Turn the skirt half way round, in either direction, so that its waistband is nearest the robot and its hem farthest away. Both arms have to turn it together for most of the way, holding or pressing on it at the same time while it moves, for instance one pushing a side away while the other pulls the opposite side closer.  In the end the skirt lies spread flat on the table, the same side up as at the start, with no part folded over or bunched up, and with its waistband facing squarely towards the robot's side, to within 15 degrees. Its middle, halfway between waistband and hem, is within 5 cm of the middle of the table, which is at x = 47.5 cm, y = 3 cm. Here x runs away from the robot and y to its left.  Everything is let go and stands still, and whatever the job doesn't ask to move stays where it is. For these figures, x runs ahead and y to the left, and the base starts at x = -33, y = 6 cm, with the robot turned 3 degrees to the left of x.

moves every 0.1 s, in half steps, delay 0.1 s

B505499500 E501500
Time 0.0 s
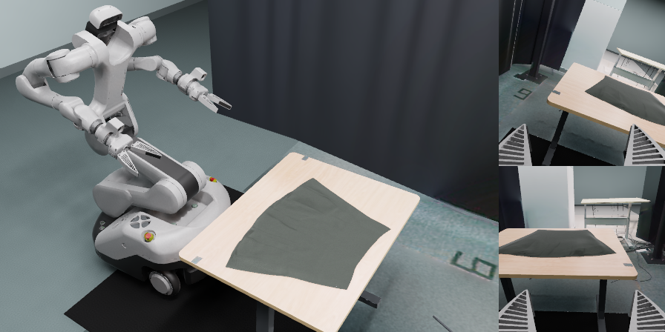C534 R405766642581535453449503414119e275725741 L470762748580532450459468415118e322726821 E500530

B510498500
B515497500
B519496500
B521495500
B521494500
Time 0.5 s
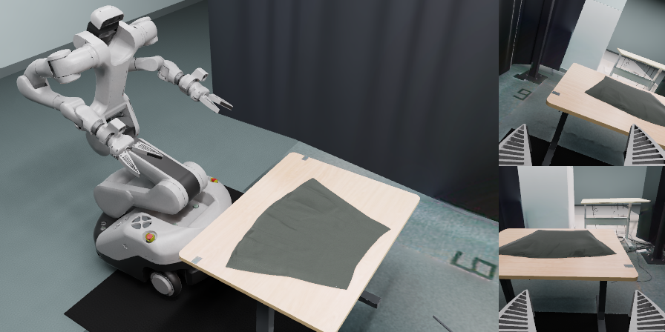C534 R407766640581535453449503414119e277725740 L472762746580532450459468415118e324726820 E500530

B522494500
B522493500
B522493500
B522493500
B522494500
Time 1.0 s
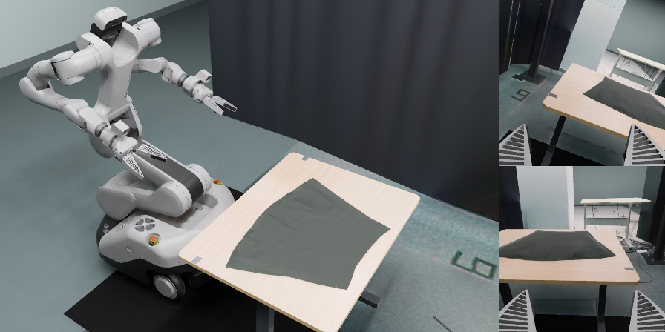C534 R411766636581535453449503414119e282725735 L477762741580532449459467415118e329726815 E500530

B522494500
B522494500
B522494500
B522494500
B522494500
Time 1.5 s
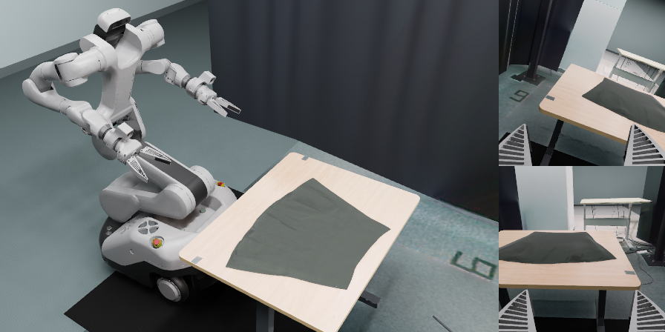C534 R416766632581535453449503414119e286725731 L481762738580532449459467415118e333726811 E500530

B522494500
B522494500
B522493500
B522493500
B522493500
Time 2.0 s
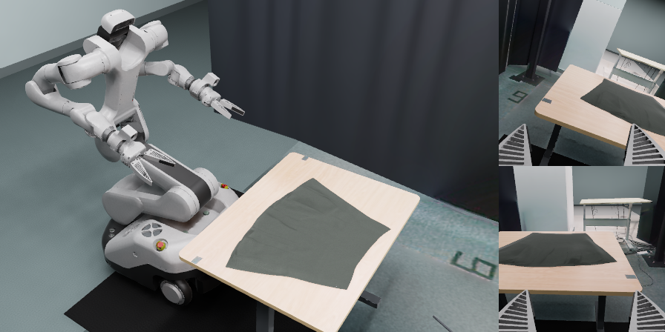C534 R420766627581535453449503414119e291725727 L486762733580532450459467415118e338726807 E500530

B522494500
B522494500
B522494500
B522494500
B522494500
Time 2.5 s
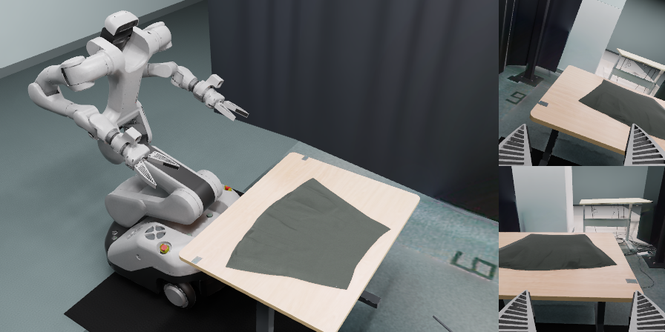C534 R425766623581535453449503414119e296725722 L491762729580532450459467415118e342726803 E500530

B522494500
B521494500
B521494500
B521494500
B522493500
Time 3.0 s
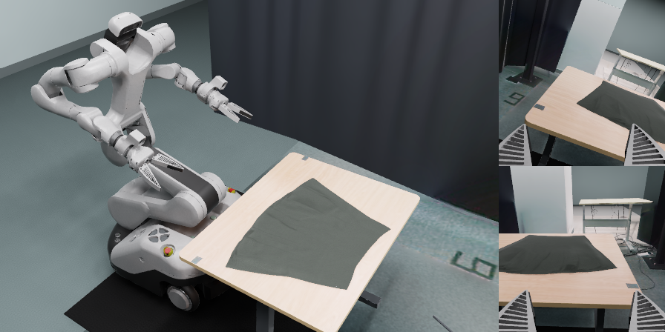C534 R429766619581535453449503414119e300725718 L495762725580532450459467415118e347726798 E500530

B522493500
B522493500
B522494500
B522494500
B522494500
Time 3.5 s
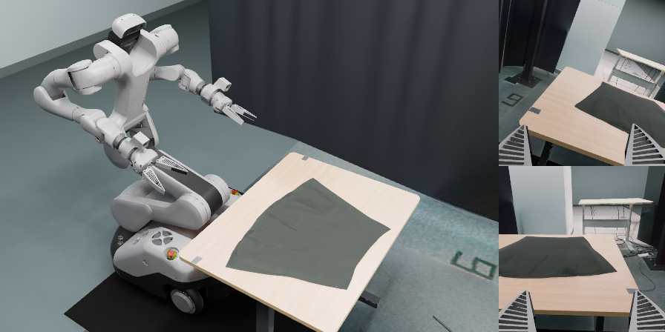C534 R434766615581535453449503414119e305725714 L499762720580532450459467415118e351726794 E500530

B522494500
B522494500
B522494500
B522494500
B522494500
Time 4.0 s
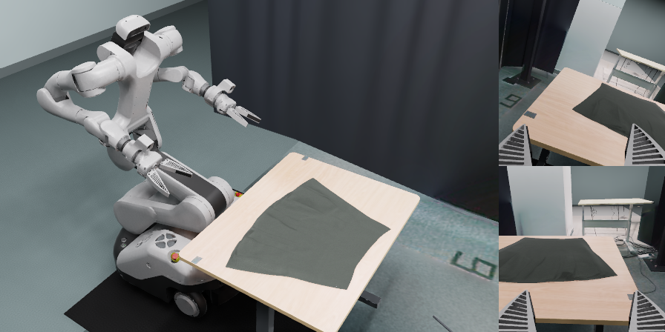C534 R438766610581535453449503414119e309725710 L504762716580532450459467415118e356726790 E500530

B522493500
B522493500
B522493500
B522494500
B522494500
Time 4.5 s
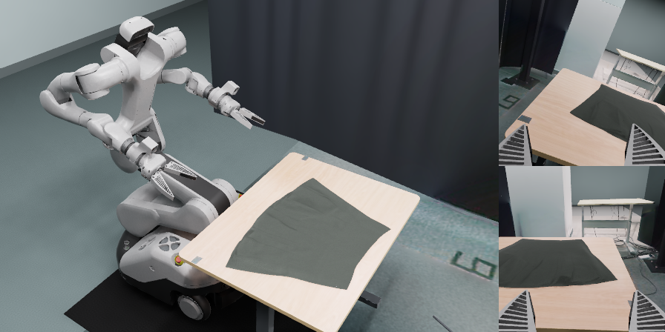C534 R443766606581535453449503414119e314725706 L508762712580532450459467415118e360726786 E500530

B522494500
B522494500
B522494500
B522494500
B522494500
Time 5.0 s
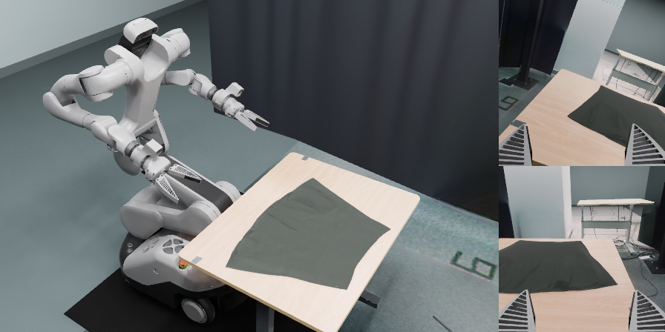C534 R447766602581535453449503414119e318725701 L513762708580532450459467415118e365726782 E500530

B522494500
B522493500
B522493500
B522493500
B522494500
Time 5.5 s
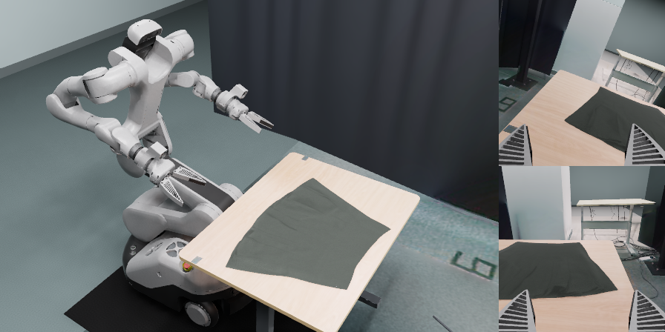C534 R451766598581535453449503414119e322725698 L517762704580532450459467415118e369726778 E500530

B522494500
B522494500
B522494500
B522494500
B522494500
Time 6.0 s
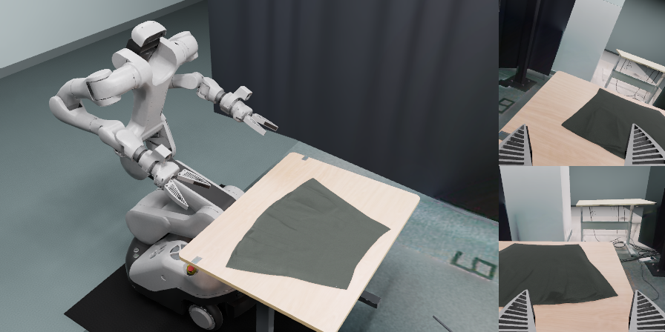C534 R456766593581535453449503414119e327725693 L522762699580532450459467415118e374726773 E500530

B522494500
B522494500
B522494500
B522493500
B522493500
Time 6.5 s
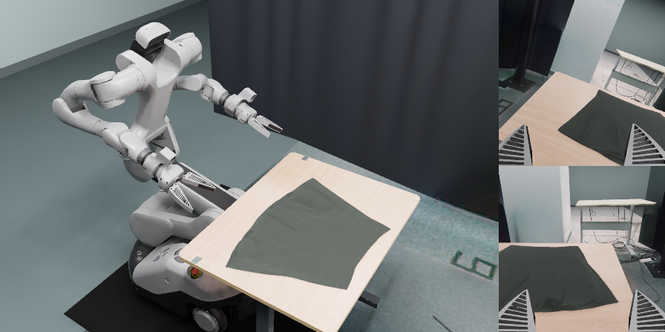C534 R461766589581535453449503414119e332725689 L527762695580532450459467415118e378726769 E500530

B522493500
B522494500
B522494500
B522494500
B522494500
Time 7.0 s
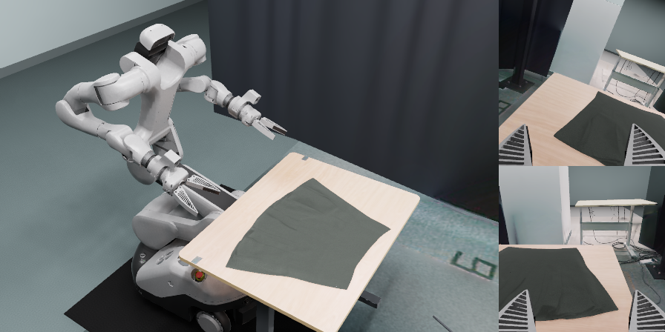C534 R465766585581535453449503414119e336725684 L531762691580532450459467415118e383726765 E500530

B522494500
B522494500
B521494500
B517495500
B512496500
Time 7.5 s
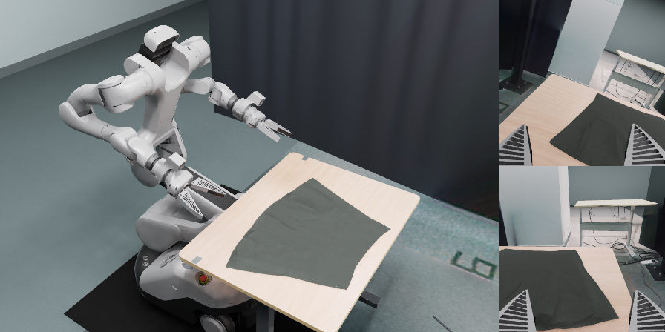C534 R470766581581535453449503414119e340725681 L535762687580532450459467415118e387726761 E500530

B507497500
B504497500
hold
hold
hold
R508500505500498500460 L505500485502502499460
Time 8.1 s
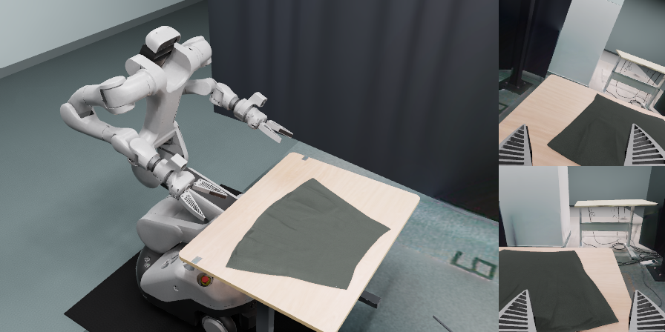C534 R471766580581535453449503414119e342726679 L536762686580532450459467415118e390728760 E500530

R516500511500496500460 L512500470502506499460
R527500519500492500460 L519500449502510496460e561558536
R536502521500490500460 L527500440504512495460e580570541
R539502523498488501460 L525500429504514495460
R540502525498488501460 L527498428504514495460
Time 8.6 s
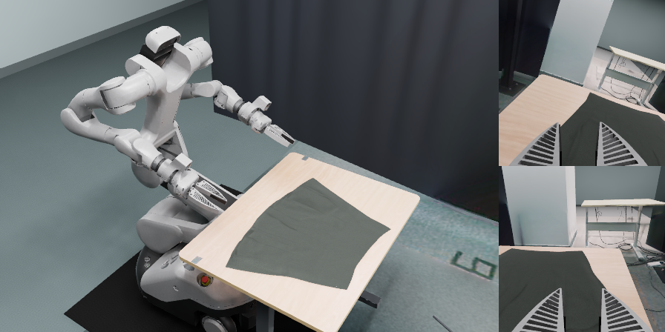C534 R477766583583536458454502411027e342730675 L541762674577532445453471417027e402739764 E500530

R539504526500488500473 L527502428504514495472
R538506524500488500491 L531504431506514494490e587562495
R538510524500488500500 L532504432506512494500e588556492
R539510523500488500500 L528504430503514493500
R538512524500488500500 L527504428503514493500
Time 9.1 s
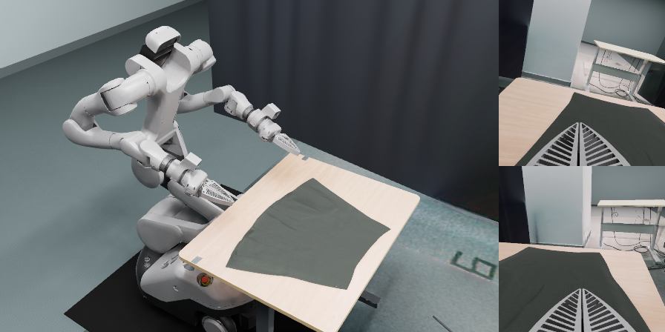C534 R486768589587536466463502407000e344738669 L548764658572532438443476421000e422754761 E500530

R538512524498488501500 L526506431504514495500
R537512522498488501500 L530508433504512495500
R537512522500488500500 L530510433504512495500
R537514522500488500500 L530510433504512495500
R538516524500488500500 L528510434506512494500
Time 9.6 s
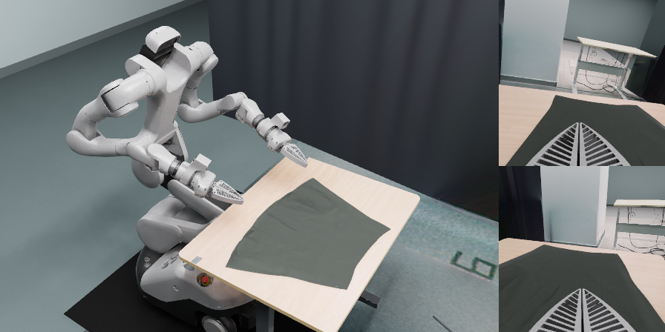C534 R494770594589536473471502404000e348745663 L553767643566532432435480427000e439761756 E500530

R538516524498490501500 L528512434506512494500
R537516522498490501500 L528514434504514495500
R535518519500488500500 L528514434504514495500
R533518520500488500500 L530512433506512494500
R534518522500488500500 L531510435506512494500
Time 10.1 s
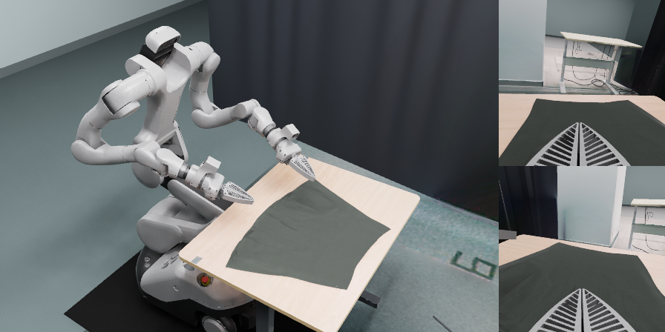C534 R503775599592536483481501402000e352751655 L560772625559533426426486435000e458764749 E500530

R535520524501488502500e518522464 L531510435503512493500
R534522522499488503500 L531514435503512493500
R533522520498490501500 L530514436503512493500
R532522518500490500500 L531514438504512495500
R532520518500488500500 L531514438504512495500
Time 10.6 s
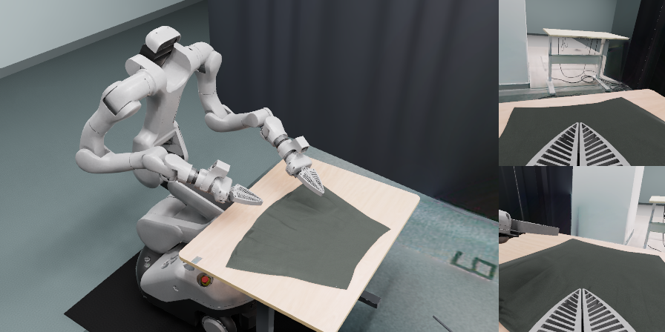C534 R510780604592538490489501401000e357756649 L566777611552534422419491442000e472763743 E500530

R532518518499488498500 L532516437503512493500
R531518521499488498500 L531518435503514493500
R530520519499488498500 L531520438503514493500
R530520519499488498500 L532518439505512492500
R529522518499488498500 L530520440505512492500
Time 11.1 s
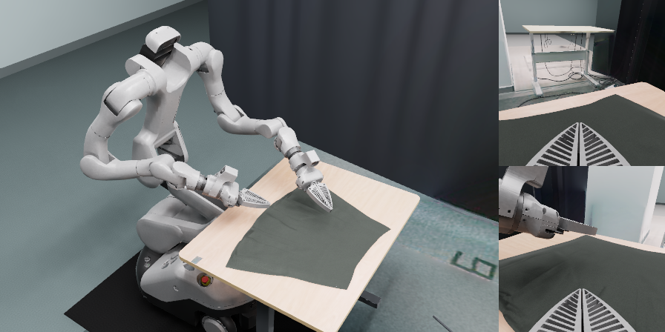C534 R518787609593538500499501400000e362760643 L572784594544536418413496452000e487759734 E500530

R528522516500488500500 L529522439503512493500
R525524515500490500500 L530526440501510495500
R526524517499492498500 L528526441502508496500
R524528516 L524530442
R522528513 L521528446
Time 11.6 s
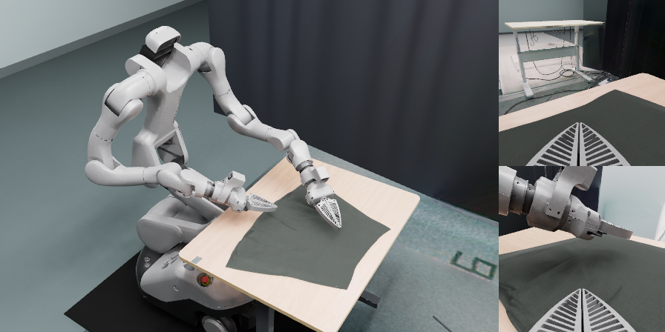C534 R523794613592538507507501400000e366762639 L579793580539538416409500458000e498753724 E500530

R516518507 L513518462
R514516504 L509514472
R512518505 L508518474
R509518504 L506520475
R508510502 L505510481
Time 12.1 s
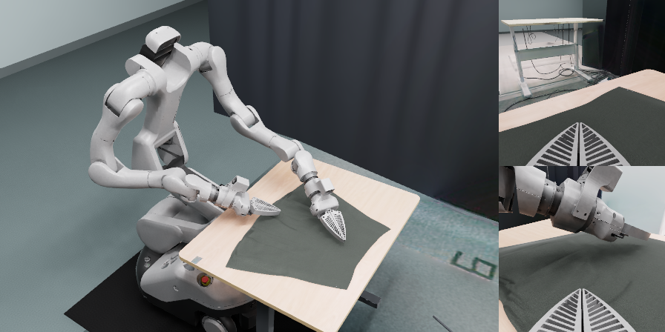C534 R526799614592538507507501400000e368763639 L582799574539538416409500458000e501750716 E500530

R507508503 L502508485
R507510503 L502508487
R505510501 L500510488
R505508501 L501508490
R504504502 L499504491
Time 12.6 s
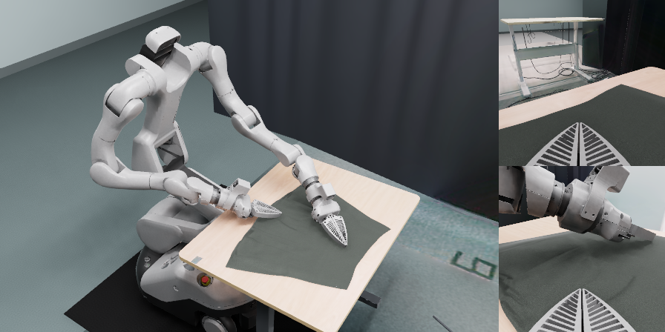C534 R527802615592538507507501400000e369763639 L583802571539537416409500458000e502748712 E500530

R504508502 L498506492
R502512503 L498510492
R501512502 L499512494
R499510503 L498508497
R499508503 L496506500
